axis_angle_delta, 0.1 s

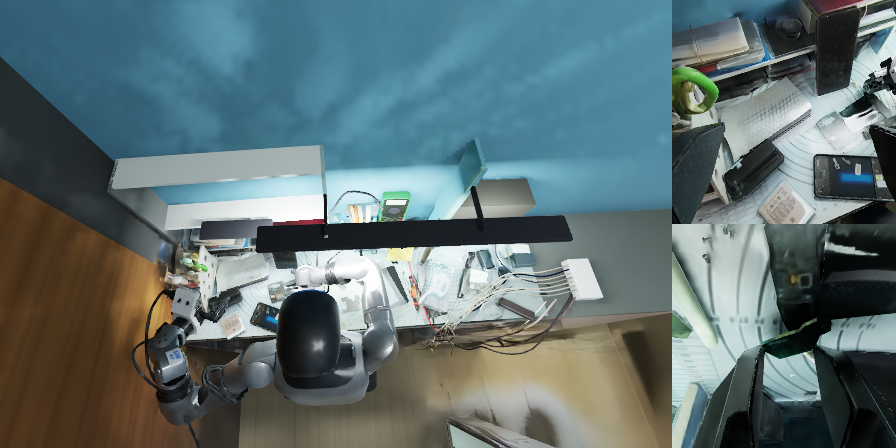R 273 46 26, 35 1 -94, -7 100 -1, 27. L 161 274 258, 76 -30 -58, -36 -93 1, 82. Camera -25 -38 1046, 42 -2 -91, -6 -100 -1

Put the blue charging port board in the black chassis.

right position: -4.6 4.6 0.8; rotation: 0.08 -0.13 0.99 6.5; gripper: 1.6
left position: 0.0 0.0 0.0
